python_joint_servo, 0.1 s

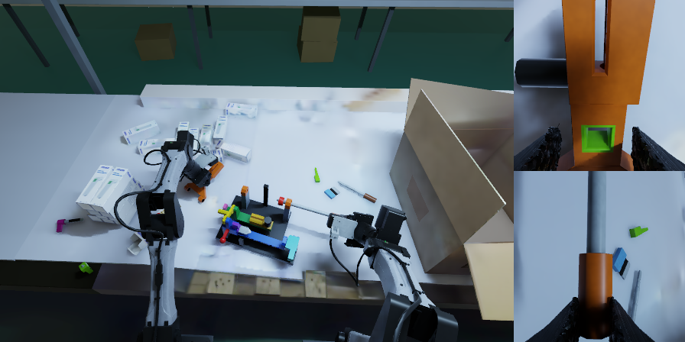R joints -19 79 39 -6 -32 -92, 360 -260 117, 73 30 -61, 68 -20 71, 20. L joints 4 150 139 -66 13 40, 556 234 40, 24 -20 -95, -61 -79 2, 48. Camera -53 -8 872, 62 3 -78, 4 -100 -1
right.servo_j([-0.329, 1.384, 0.688, -0.100, -0.556, -1.604])
right.gripper.move(0.020)
left.servo_j([0.067, 2.613, 2.433, -1.154, 0.221, 0.698])
left.gripper.move(0.048)

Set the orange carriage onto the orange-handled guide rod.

right.gripper.move(0.000)
left.servo_j([0.058, 2.616, 2.413, -1.124, 0.217, 0.688])
left.gripper.move(0.047)
